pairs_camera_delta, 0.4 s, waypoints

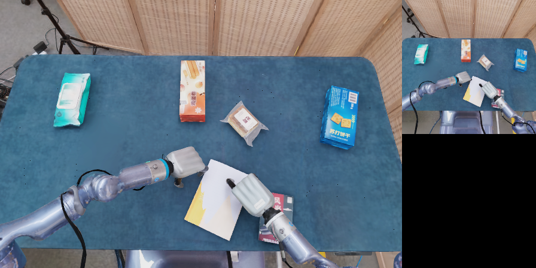R 128 174 809, -24 23 94, -74 -67 -3, 61, tips -31 82 128, -46 134 146, -40 75 88, -58 70 83, -71 71 70. L -35 145 825, 10 69 72, 85 -43 29, 54, tips 4 87 127, 20 136 148, 25 77 92, 37 78 76, 51 81 62. Camera 843, 0 -37 -93

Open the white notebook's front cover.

R: position x=-1 y=+4 z=+8 rotation rx=-0.1 ry=-0.1 rz=-0.1 grip=+6 thumb thumb_x=+0 thumb_y=+1 thumb_z=-1 index index_x=+0 index_y=+0 index_z=+0 | L: position x=+1 y=+4 z=+7 rotation rx=-0.2 ry=+0.1 rz=-0.1 grip=-3 thumb thumb_x=+0 thumb_y=-1 thumb_z=+1 index index_x=+0 index_y=+0 index_z=+0
